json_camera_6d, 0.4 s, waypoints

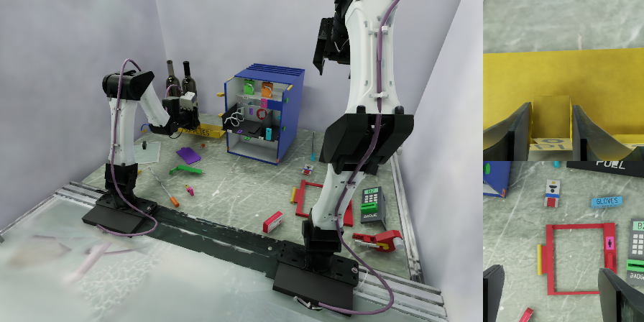R 236 -227 647, 25 6 97, 95 20 -25, 60. L -214 -184 1214, 38 -36 85, 92 25 -30, 25. Camera 627, 0 -82 -58
{"right": {"position": [0.236, -0.227, 0.647], "rotation": [0.207, -0.978, 0.006, 0.947, 0.199, -0.252], "gripper": 0.060}, "left": {"position": [-0.214, -0.184, 1.214], "rotation": [0.108, -0.899, -0.424, 0.920, 0.252, -0.301], "gripper": 0.025}}

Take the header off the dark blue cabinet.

{"right": {"position": [0.236, -0.227, 0.647], "rotation": [0.207, -0.978, 0.005, 0.947, 0.199, -0.252], "gripper": 0.060}, "left": {"position": [-0.220, -0.185, 1.223], "rotation": [0.051, -0.891, -0.451, 0.939, 0.197, -0.283], "gripper": 0.000}}
